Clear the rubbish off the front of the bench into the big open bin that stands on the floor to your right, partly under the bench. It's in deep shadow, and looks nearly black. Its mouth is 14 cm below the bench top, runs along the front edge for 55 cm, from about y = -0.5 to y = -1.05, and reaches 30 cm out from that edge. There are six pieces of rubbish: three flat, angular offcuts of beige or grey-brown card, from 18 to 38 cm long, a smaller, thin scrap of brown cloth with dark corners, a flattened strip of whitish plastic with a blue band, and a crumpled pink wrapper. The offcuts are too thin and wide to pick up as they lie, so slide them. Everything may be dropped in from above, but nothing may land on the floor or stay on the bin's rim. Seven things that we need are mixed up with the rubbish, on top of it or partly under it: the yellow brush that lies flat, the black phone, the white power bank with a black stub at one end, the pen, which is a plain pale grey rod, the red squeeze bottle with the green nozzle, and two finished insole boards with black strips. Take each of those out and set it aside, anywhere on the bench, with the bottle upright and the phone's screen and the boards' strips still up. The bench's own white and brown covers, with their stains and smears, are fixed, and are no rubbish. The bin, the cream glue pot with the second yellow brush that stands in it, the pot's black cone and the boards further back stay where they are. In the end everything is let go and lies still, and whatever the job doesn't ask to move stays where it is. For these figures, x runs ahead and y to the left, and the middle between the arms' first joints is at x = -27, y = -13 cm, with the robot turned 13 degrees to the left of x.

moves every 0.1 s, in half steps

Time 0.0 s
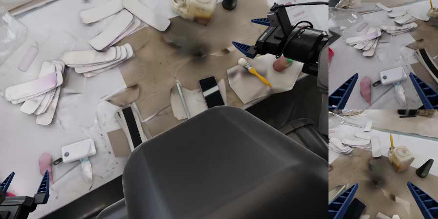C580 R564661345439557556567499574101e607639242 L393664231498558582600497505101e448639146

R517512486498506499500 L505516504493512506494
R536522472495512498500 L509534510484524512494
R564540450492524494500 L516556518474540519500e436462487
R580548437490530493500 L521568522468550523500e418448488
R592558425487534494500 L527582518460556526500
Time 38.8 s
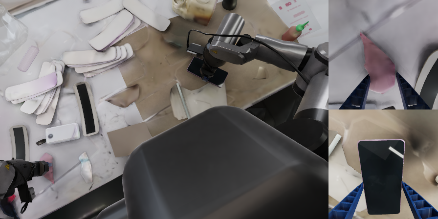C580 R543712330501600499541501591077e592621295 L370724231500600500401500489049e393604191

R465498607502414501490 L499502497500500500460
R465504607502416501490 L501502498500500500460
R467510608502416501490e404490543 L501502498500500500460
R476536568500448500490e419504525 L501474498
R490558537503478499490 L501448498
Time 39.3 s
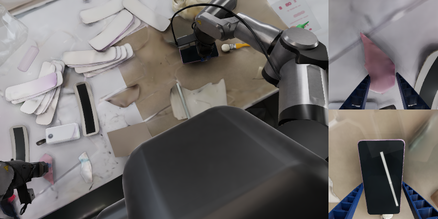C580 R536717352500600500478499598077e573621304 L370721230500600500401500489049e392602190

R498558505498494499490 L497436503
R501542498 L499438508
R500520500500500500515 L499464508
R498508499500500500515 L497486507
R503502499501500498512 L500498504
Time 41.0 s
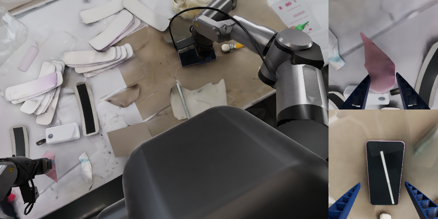C580 R535717350501600500470500595091e573622303 L382711235499600500401499484048e392594189

R486458457499460502460 L631502541501496498490
R487462446500450500460 L633502540501496498490
R485480434500442500460 L635502540499496497490e503546528
R483496431500438500476 L635500540499496497490e506560536
R482504426500436500489 L637502541501494498490
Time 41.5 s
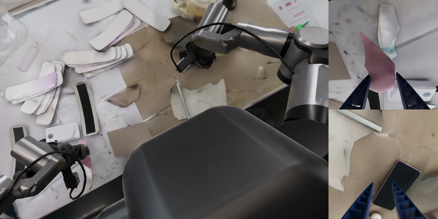C580 R530711335500600500428500569036e582618302 L415712245499600500403499476048e393603197

R481504426500436500500e517482501 L635502540501494498490
R481504426500436500500e510482502 L636500543501494498490
R480500427500436500500 L634500544501494498490
R479500429500436500500 L635500545501494498490
R479500429500436500500 L634498544501494498490
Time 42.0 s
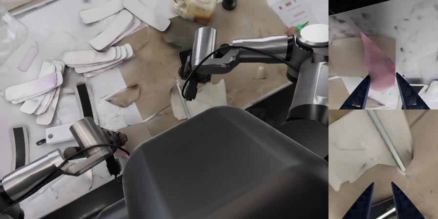C580 R525712316500600500401500517035e584616302 L449712256500600500405500468048e402620216

R479506425500440500500 L630504543501494498490
R476512421500442500500 L626512541500494500490
R478518427498452499500 L582538523
R478520436500462500500 L536558507e536512533
R484520451500476500500 L504558495e514496522
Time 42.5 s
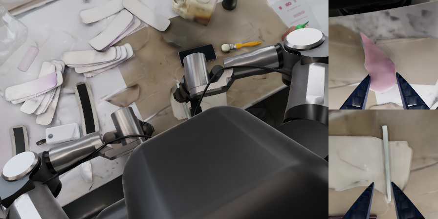C580 R520716299500600501403500474035e581619302 L470719263501600500406501465048e416630231

R488522458497488501500e481508504 L499540497
R496514479e486498507 L497522497499500502514
R497502497 L500510496500500500514
R498498504 L501504494498500499512e499488513
L501504494e499486513
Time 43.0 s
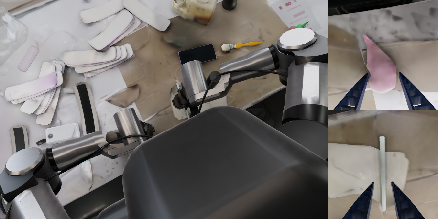C580 R519718295500600500404500471035e579620303 L471723263501600500406501465060e417630233

L496502498
L497502497
hold
hold
hold
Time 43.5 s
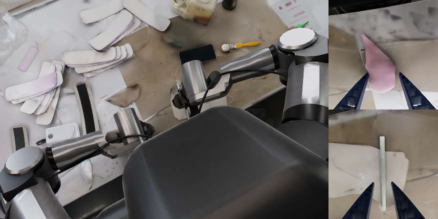C580 R519718295500600500404500471035e579620303 L470723263500600500406500465060e417629234

hold
hold
hold
R498514505 L500494500500500500509
R494528508 L500488500500500500510
R497534503 L500468500500500500506
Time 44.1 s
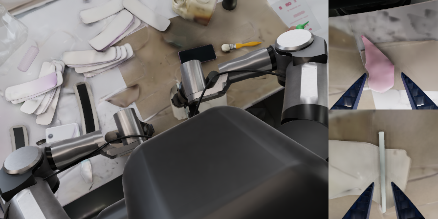C580 R518721297499600500404500471035e578621302 L470721262500600499406500465069e416627234

R499534497 L499450502e488458521
R502520496501500498466 L467444485502504501500e460440502
R502508496500500500466 L433446464502508501500
R499502497500498500480 L404472440500508500500
R501502498500498500492 L394492433500510500500
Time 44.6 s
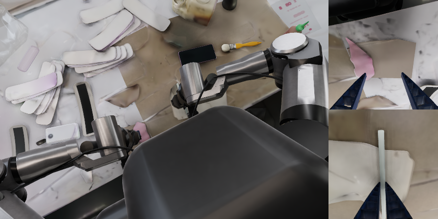C580 R518725297500600500404500471009e577623302 L456711254500600501405501470069e404614226

R501474498500500500492 L385504420499508502500
R501448498498500499492 L386504421499508502500
R497436503 L386506421497508501500
R495438506 L387506424498508499500
R497464503 L393516426498506499500
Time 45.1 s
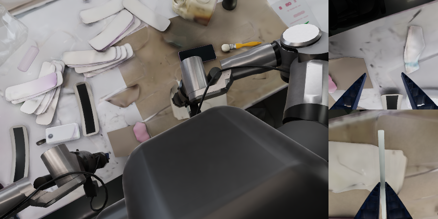C580 R518713296500600499404500471009e579617304 L427712236501600501402501479069e392599201

R496488505 L396526429497504501500e495470417
Re491484509 L425532447e500492445
Re491482511 L450532465
R500498504 L481520485
L491508490
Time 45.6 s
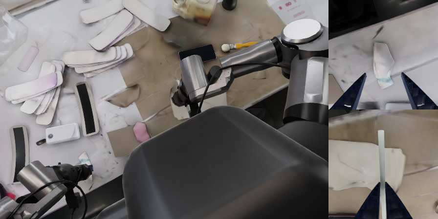C580 R518712297500600500404500471009e578615305 L413718227500600500402500480069e392596190

hold
hold
hold
hold
hold
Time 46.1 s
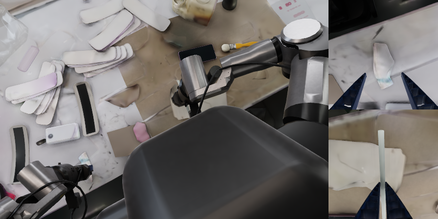C580 R518712297500600500404500470009e578615305 L413718227500600500402500481069e392596190

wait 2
R487500520502512501492 L501512503
R475500541503526503492 L501526507
R454498574504544506492 L500530504
R443498593503556508492 L500528500
R432496608505564509492 L501520498
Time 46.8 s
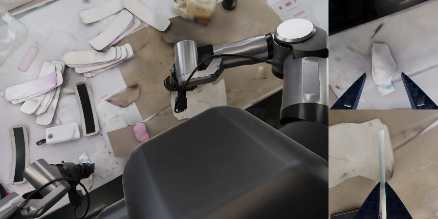C580 R509712313497600502400497506009e572616306 L413724228500600500402500481069e392601192

R433498610505566509492 L501510498
R431498611507566510492 L500504500
R431498611507568510492 L498504499
R433506606504564511492 L501504498500498500460
R436516600502560510492 L501502498500498500460
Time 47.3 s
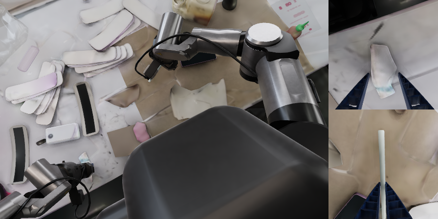C580 R495713338493599510419488557009e556620306 L413725228500600500402500480057e392602193

R464536556502534505492 L501500498500500500460
R484550517502512501492 L503500499500500500460
R501552498 L503472499500500500460
R500540496 L501446498500500500460
R502522496498500499516 L495436506
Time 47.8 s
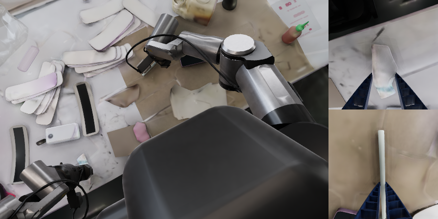C580 R490723346492599512429486569010e542625302 L413719226500600499402500480043e392597191

R502510496498500499516 L496438509
R501502498500500500512 L499464508
R497502497 L499486508
L498496505
L498498505
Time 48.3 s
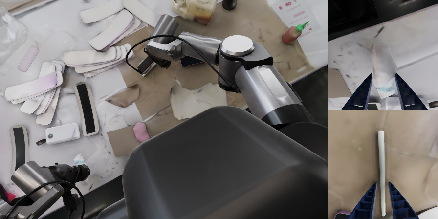C580 R490724346493599512429486569024e542625301 L413713227500600499402500480043e392592189

L498498505
L498498505
L498498504
hold
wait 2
R500480500 L523500517500498500490
